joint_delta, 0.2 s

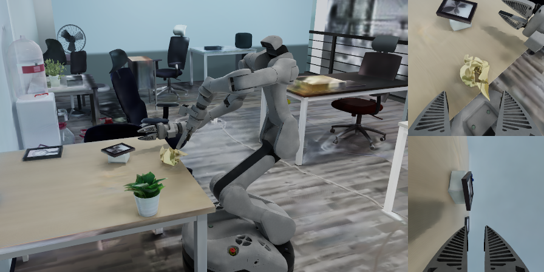R joints -78 -32 0 -72 -62 17 -24, 498 -384 93, 99 14 0, 0 0 100, 37. L joints -21 32 106 -116 -133 31 54, 317 -77 127, 33 -28 -90, -64 -77 0, 118. Base. Camera 831 1707 846, -32 -88 -34, -94 34 0

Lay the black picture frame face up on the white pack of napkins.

R500500500500500500500501 L466498521488487483490502 B500500500
